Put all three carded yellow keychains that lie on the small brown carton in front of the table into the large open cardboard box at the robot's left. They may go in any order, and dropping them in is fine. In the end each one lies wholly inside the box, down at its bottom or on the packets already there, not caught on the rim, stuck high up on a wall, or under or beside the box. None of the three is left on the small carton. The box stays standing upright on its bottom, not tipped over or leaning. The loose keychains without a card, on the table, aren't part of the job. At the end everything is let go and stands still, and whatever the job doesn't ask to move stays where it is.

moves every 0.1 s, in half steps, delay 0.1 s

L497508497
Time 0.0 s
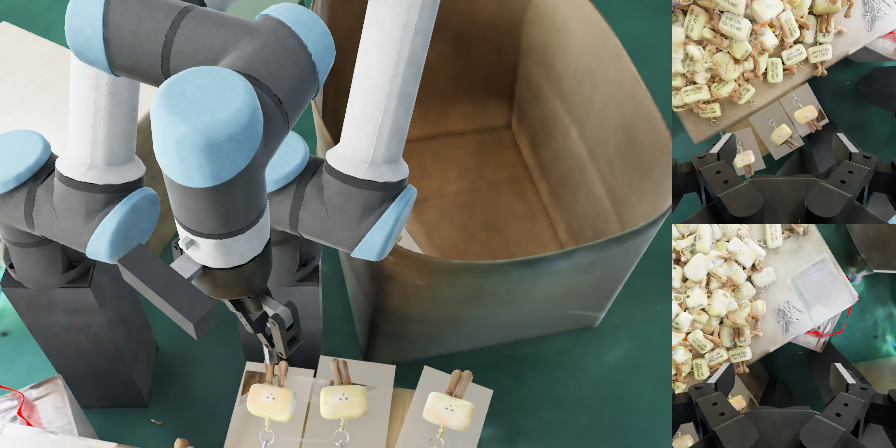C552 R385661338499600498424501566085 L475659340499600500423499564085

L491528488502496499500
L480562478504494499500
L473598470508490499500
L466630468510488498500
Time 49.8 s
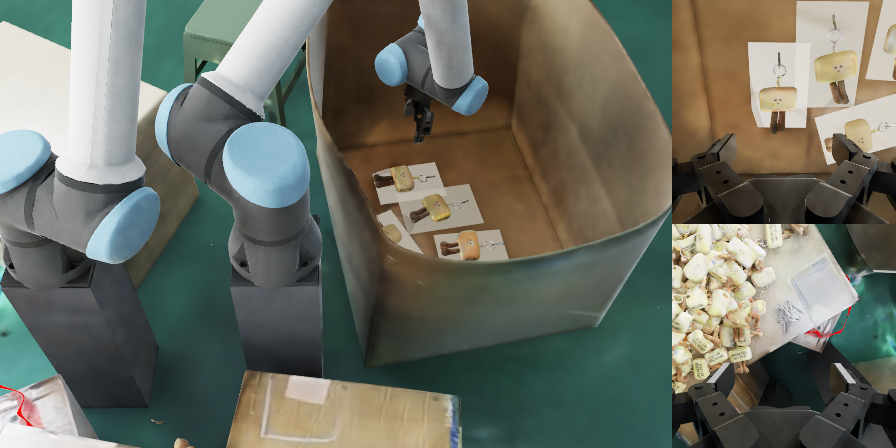C552 R385661338499600498424501566085 L543787552492600498520500402085

L519374482
L518374480500504500500
L518374480500504500500
L518374480500506500500
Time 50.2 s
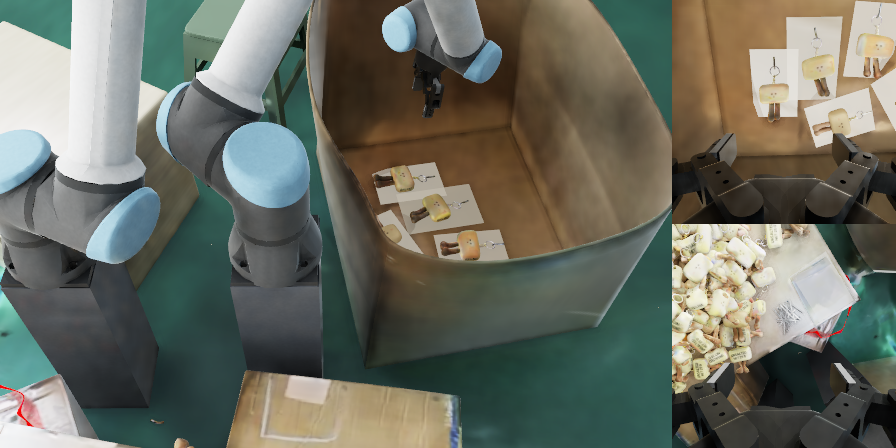C552 R385661338499600498424501566085 L546765549491600498517499402085

L518374480
L517374478500504500500
L515374479500504500500
L517376478500506500500
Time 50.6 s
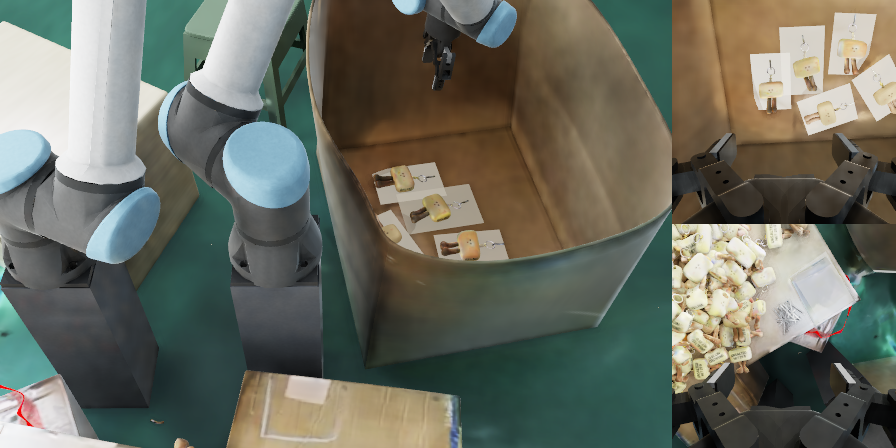C552 R385661338499600498424501566085 L548742546491600498515499401085

L519374477
L519374477502506499500
L520372479
L515418488
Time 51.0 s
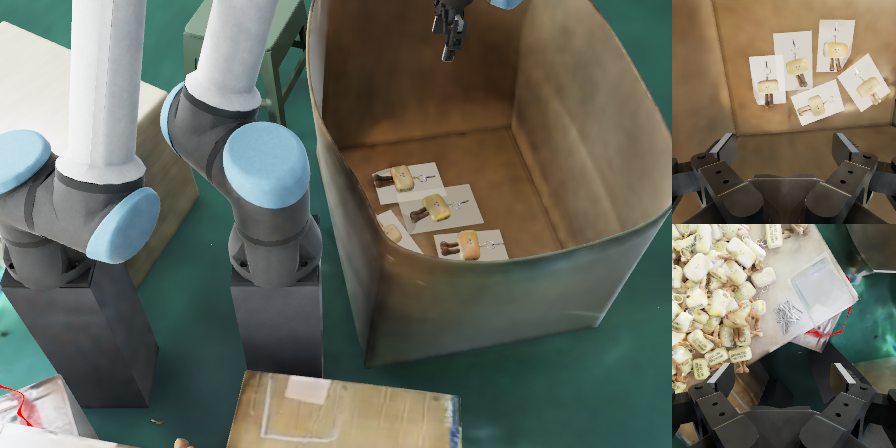C552 R385661338499600498424501566085 L551721542491600498512499401085

L509460494
L503494497
L501496497
L501496497
L501496497
hold
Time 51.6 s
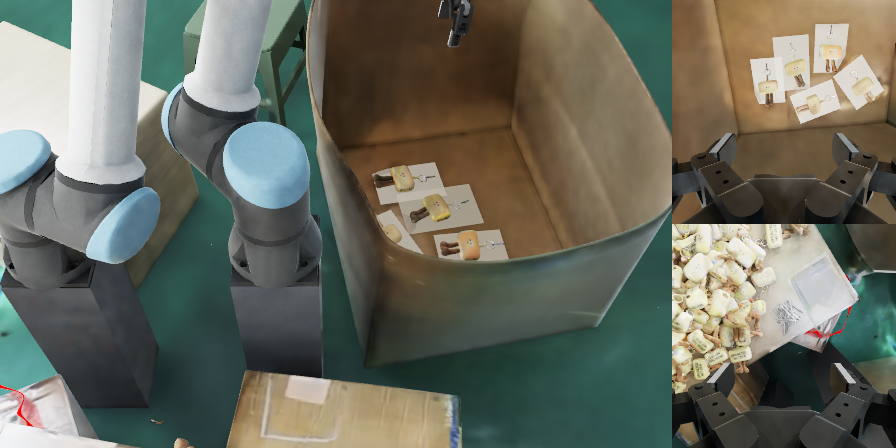C552 R385661338499600498424501566085 L552716542491600499512500401085

hold
hold
hold
hold
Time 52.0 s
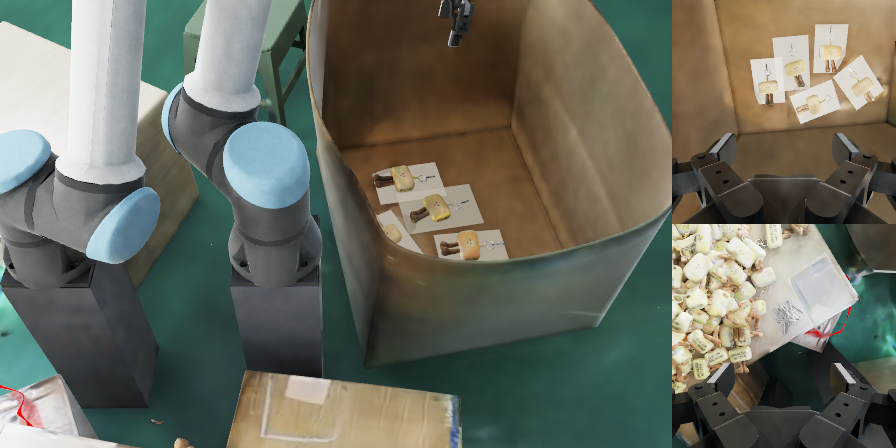C552 R385661338499600498424501566085 L552716542491600499511500401085

hold
hold
hold
hold
